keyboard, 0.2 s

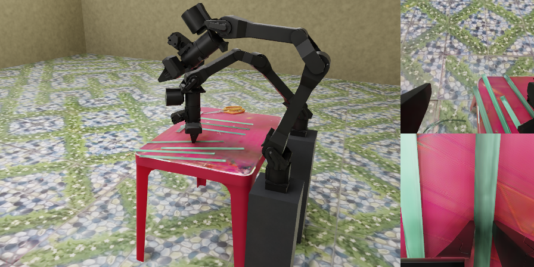R -27 506 1190, 0 100 0, -3 0 100, 13. L -97 214 1000, -73 61 31, 39 -1 92, 86. Camera 518, 0 37 93, 100 0 0

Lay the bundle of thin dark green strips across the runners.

R> r5 x13
